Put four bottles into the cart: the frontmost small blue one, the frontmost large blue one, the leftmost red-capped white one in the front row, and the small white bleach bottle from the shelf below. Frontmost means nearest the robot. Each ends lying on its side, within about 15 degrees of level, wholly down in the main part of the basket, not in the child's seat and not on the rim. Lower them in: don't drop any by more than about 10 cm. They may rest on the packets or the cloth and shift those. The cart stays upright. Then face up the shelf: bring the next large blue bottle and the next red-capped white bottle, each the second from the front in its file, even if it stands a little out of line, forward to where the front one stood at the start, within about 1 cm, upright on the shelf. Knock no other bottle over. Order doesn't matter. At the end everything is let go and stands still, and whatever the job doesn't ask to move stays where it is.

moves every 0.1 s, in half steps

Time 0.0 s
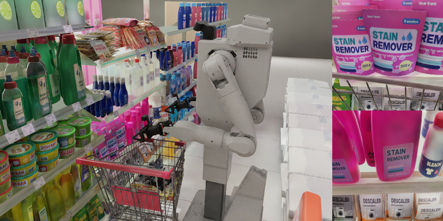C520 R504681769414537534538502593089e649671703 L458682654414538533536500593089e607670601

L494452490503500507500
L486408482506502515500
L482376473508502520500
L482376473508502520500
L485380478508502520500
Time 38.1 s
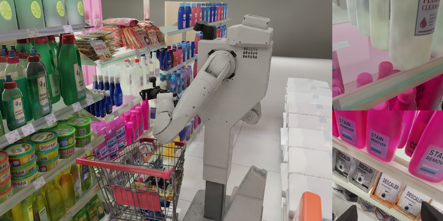C520 R506681763413548497489486598051e644673707 L470631714442512581581498558089e505638562

R503500503 L505454565513506510500
R500502494 L496452569513506510500
R500502496 L489458574513506510500
R500502496e513496516 L482472572509504505500
R500500496e514496518 L480482562506502504500e487530568
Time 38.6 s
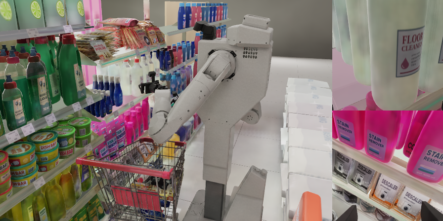C520 R506680763412548497489487599051e644673708 L467623729445502583583499555089e500644577

R504502498 L483486548e493524552
L486490538
L487496531
L487496527
L488492524
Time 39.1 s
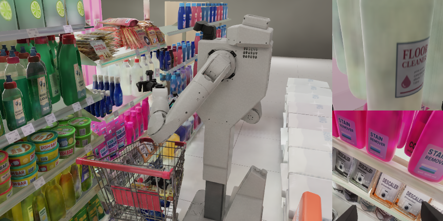C520 R506681763412548496489487598051e645673710 L463623736444501583583499556089e498647585

L494492522
L495494519
L496494517
L494496518
Re508498510 L497496519
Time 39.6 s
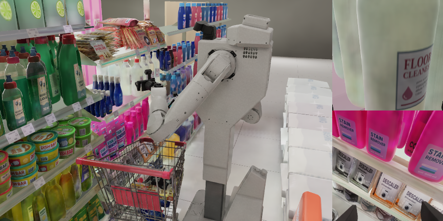C520 R506681763412548496489487599051e645673710 L460622740444501583583499556089e497648589

Re506498510 L501496513
L503496507
L504496505
L504496505
L504496505
L504496505
L503496503
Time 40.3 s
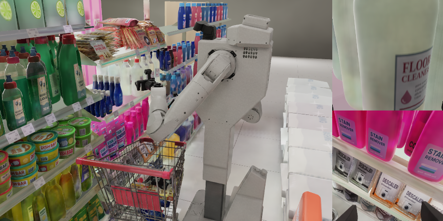C520 R506681764413548496488487598051e646673711 L460622741445501583583499555089e496648590

hold
hold
hold
L491500525
L483500548
L487496542
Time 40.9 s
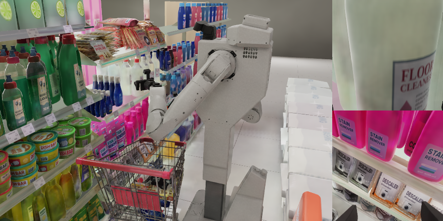C520 R506681763413548496489487598051e646673711 L458623746445501583583499555089e495649595

L488492535
L484498528
L477502529
L482498525
L489498520
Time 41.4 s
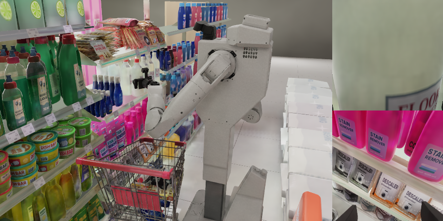C520 R506681763413548496489487598051e646673711 L454622753445500583583499555089e493649602

L492498516
L491500515
L490500513
L490500513e504508516
L490500513e504508516
